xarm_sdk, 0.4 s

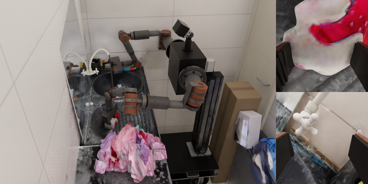R 545 -391 89, 95 31 4, 23 -79 57, 61. L 509 119 -83, -2 -28 -96, -50 -83 25, 59. Camera 454 1498 1103, -9 -82 -56, -99 10 0
right.set_servo_cartesian([545.1, -391.3, 89.2, 86.0, -55.5, 111.2])
right.set_gripper_position(719)
left.set_servo_cartesian([508.9, 118.6, -83.1, 165.4, -6.8, -29.4])
left.set_gripper_position(702)

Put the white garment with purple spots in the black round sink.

right.set_servo_cartesian([544.9, -391.4, 89.3, 85.9, -55.4, 111.2])
right.set_gripper_position(720)
left.set_servo_cartesian([506.1, 108.0, -116.2, 165.4, -6.5, -29.5])
left.set_gripper_position(630)
